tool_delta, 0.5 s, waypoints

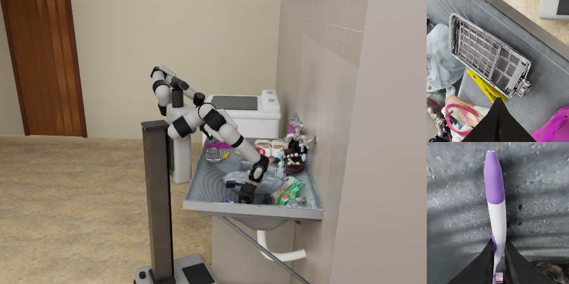R 130 893 1548, -35 94 -3, 14 8 99, 10. L -16 708 2003, 24 82 -52, -32 57 76, 0. Base. Camera 792, 0 34 94, 100 0 0

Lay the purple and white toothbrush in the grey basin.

R500500502500500499540 L500500500500500500500 B500500500
